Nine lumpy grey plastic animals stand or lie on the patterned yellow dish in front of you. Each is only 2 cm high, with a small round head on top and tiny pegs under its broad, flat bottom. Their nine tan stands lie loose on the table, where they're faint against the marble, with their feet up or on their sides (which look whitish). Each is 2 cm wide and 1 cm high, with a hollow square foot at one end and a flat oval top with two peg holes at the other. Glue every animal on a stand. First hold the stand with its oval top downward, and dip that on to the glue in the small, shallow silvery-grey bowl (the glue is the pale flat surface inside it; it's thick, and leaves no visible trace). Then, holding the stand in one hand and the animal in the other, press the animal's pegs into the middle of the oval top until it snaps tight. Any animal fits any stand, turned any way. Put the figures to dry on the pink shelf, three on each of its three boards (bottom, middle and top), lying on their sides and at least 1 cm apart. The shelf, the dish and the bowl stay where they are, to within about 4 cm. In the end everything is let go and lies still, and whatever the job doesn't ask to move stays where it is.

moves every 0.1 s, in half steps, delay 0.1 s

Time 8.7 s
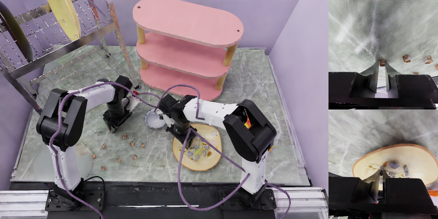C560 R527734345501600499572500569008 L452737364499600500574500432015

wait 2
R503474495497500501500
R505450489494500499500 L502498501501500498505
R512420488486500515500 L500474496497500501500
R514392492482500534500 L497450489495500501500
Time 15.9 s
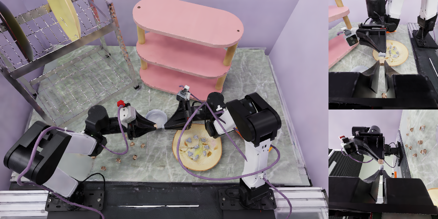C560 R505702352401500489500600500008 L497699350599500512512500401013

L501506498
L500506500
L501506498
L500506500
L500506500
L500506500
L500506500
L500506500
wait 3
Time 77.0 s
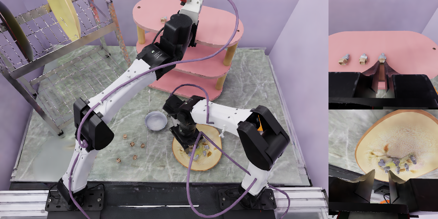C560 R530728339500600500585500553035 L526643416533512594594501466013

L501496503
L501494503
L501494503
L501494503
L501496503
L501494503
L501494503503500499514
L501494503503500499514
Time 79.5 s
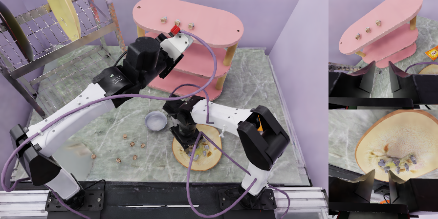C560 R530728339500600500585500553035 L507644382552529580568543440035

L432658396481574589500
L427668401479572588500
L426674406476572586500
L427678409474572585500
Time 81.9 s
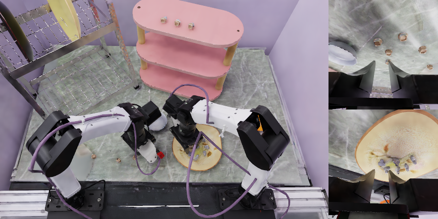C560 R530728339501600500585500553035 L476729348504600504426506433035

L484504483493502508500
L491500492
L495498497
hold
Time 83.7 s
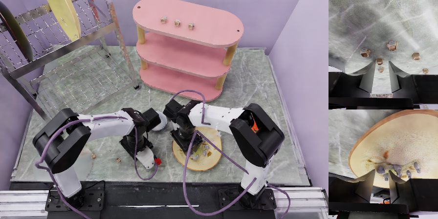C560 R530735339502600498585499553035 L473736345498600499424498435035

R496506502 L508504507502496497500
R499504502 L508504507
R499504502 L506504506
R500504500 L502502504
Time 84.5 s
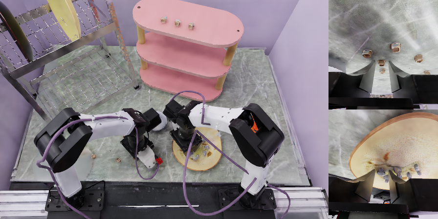C560 R530736339501600499585500553035 L474737346499600500425499433035

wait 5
R500500500499502502477 L503498499500500500474
R500500500499502502477 L503498499500500500474
R500500500500502500483 L503498499500500500480
R500498500500500500492 L502498501500498500493
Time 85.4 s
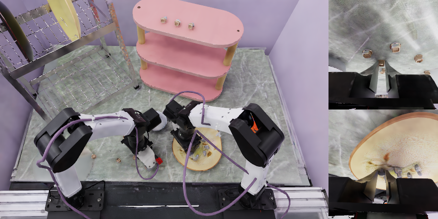C560 R530736339500600499585500553020 L474737346499600500425499433017

R500498500500500500492 L500498500500498500493
R501498503500500500492 L500498500500500500493
hold
hold
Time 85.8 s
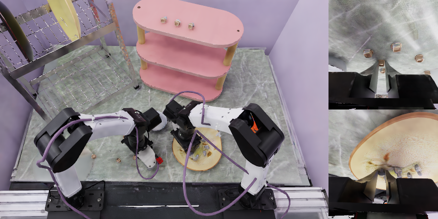C560 R530736339500600499585500553020 L474736346500600500426500433017

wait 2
L498500499500500500514
L498500499500500500510
L498500499500500500508
hold
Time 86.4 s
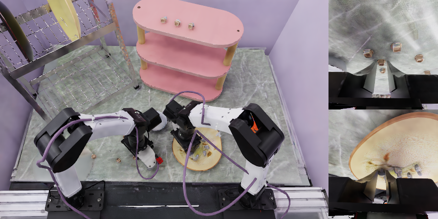C560 R530736339500600499585500553020 L474736346500600500426500433027

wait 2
L498498499
L498494499
L498496499
L500496500
L502496501
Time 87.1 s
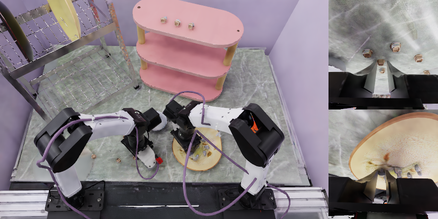C560 R530736339500600499584500554020 L474736346499600500426499433026

L502496501
L502496501
L502496501
L502496501
L502496501
L502496501
L502496501
L502496501
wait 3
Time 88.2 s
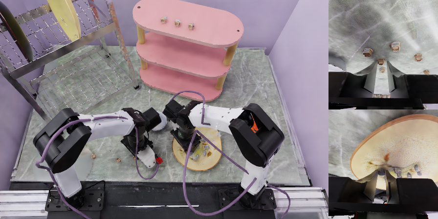C560 R529736339500600499584500554020 L474736346499600500426500433026

L500500500500500500483
L500500500500500500483
L500500500500500500488
hold
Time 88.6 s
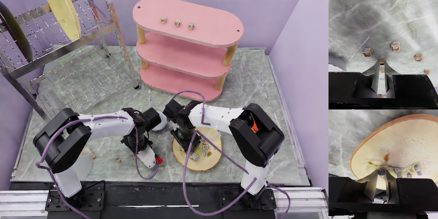C560 R529736339500600499584500554020 L474736346499600500426500433013

hold
hold
L502500501500500500505
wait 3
R507474492497500498490
R513448487496500495490
R530416497496516500490
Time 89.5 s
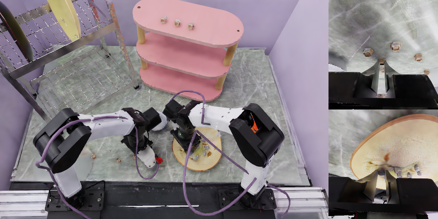C560 R529735339501600499584500554020 L474736346500600500426500433013

R544394508500530504490
R573378530503556514490 L493480496498498503500
R594374546507576519490 L489458491494494506500
R601390545506580520490 L510442511496474507500
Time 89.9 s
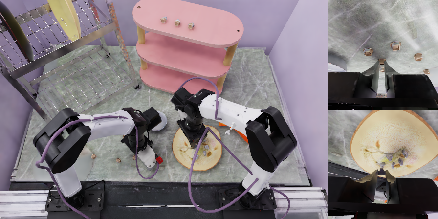C560 R535721343496600500591503540020 L474735346499600500426499433013

R595404539505578519490 L530434532497454505500
R569426525502560515490 L564450565497430505500
R547442519501548514490 L580478584492414509500
R527460509501532510490 L586508590489416510500
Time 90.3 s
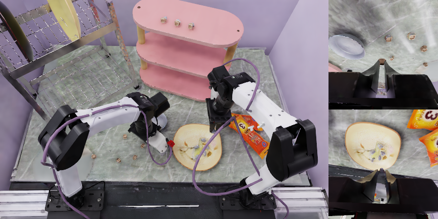C560 R551708352490599507599510503020 L484722355502600503440504420013

R517468503501524510490 L581518589490422508500
R507476497503514507490 L552528564493442508500
R504480498503510507490 L533538546494460506500
R499484497504508505490 L505558515493476508500
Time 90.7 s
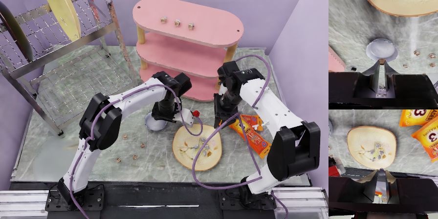C560 R554705353488599507599513494020 L500723371503600503469504405013

R498486499504506505490 L493568503494486506500
R498486499505506503490 L488568500494490506500
R498486499505506503490 L488566500495494504500
R500488500503506502490 L492558505
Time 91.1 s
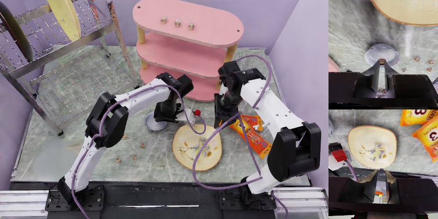C560 R554704353487599507599514493020 L500728371500600501475501403013

R500492500 L494558506
L494550506
L494544506
L492538505
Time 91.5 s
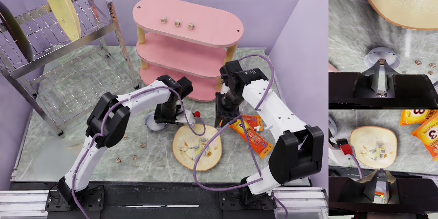C560 R554703352486599509598515491020 L500731371500600501475501403013

L491536504
L492532502
L495522501
L497516501
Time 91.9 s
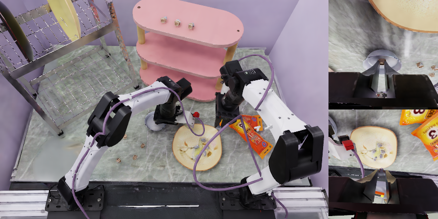C560 R554702352486599509598515491020 L499733371500600500476500403013

L497516501
L497516501
L497516501
L497514501
L497514501
L497514501
L497514501
L497514501
L497514501
L497488501
L497462501
L510440503505494484500
L523420509514486466500
L528404503523476439500
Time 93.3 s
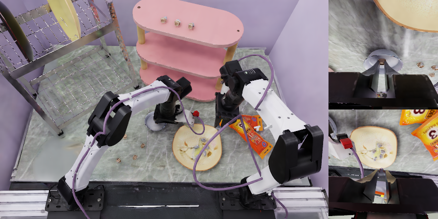C560 R554703353486599509598515491020 L499733372501600500478500402013

L533388499531468418500
L533374496536462402500
L542364507544458393500
R474502512502516504490 L543368510546458390500
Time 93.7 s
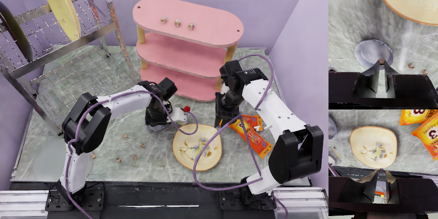C560 R554703353486599509598515491020 L495729367525597508496509400013

R450504524503532507490 L538374507545458392500
R407506544504552512490 L535372505543460391500
R369508561506564518490 L534364506544460389500
R346512572507574519490 L531352507548460386500
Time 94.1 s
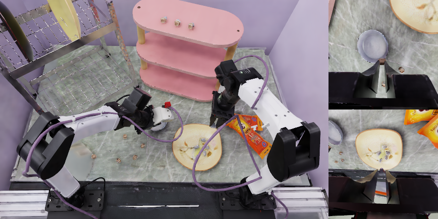C560 R547703355485598509596517478020 L491723361556577530526518405013

R337512576508578521490 L526344504551460386500
R339514573509580520490 L517338503554460385500
R342512570510578518490 L506332501556458384500
R356508555511566513490 L504344505553458394500
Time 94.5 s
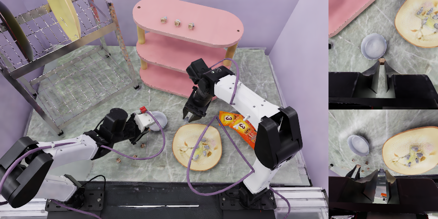C560 R523707362481597514584523452020 L488718356573545552552514416013

R367506541510554511490 L502354504549460404500
R401502520510536506490 L519380511540472423500
R428500503510524503490 L526412518530480443500
R458498496509514501490 L531424530522486460500
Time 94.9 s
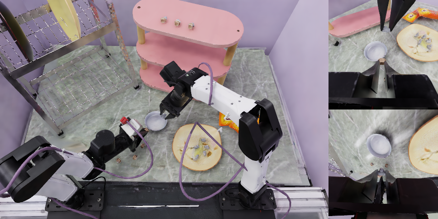C560 R504708366481596520572528437020 L487714353572517567567504426013

R473498498509510501490 L532430529518490471500
R484498504509508501490 L526424523519494476500
R490498508507506500490 L525422520518496478500
R493498508507506500490 L522430518519496481500
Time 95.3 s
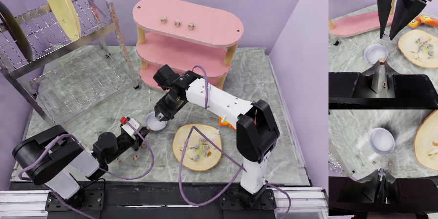C560 R500708364481596521570529434020 L489715355570512570570501429013

R493500508507504500490 L521434515516496482500
R493500508507504500490 L521434515518498483500
R493500508507502500490 L522436514517498484500
R494500506505502499490 L519440511516498486500
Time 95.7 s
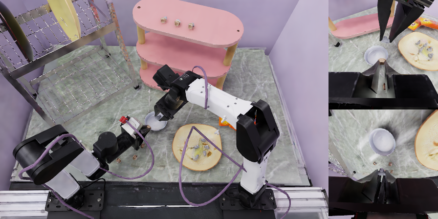C560 R500708365481596522569529434020 L489713356570510571571500430013

R498500503 L512454507512498488500
L502470504507498492500
L498486503
hold
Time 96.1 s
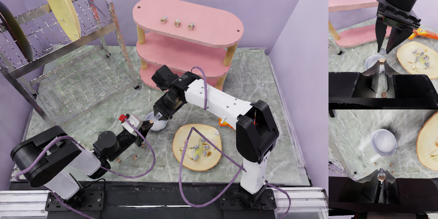C560 R499708365482595525569530434020 L492706357570501572572500430013

hold
L500506500
L500506500
L500506500
L500506500
L500506500
L500506500
L500506500
L498506499
L498506499
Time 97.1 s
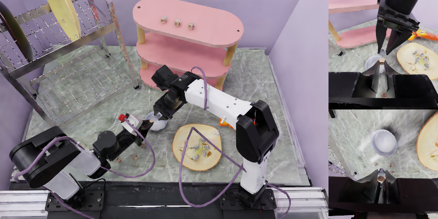C560 R499708365482595525569530434020 L492705357570500572572500430013

L498506499
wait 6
R496502495
R492502493500502500490
R490502489
R487502487
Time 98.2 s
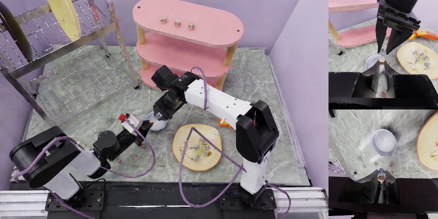C560 R499708365482595525569530434020 L492706357570501572572500430013

R487502487
R488502488
R488502488
R488502486
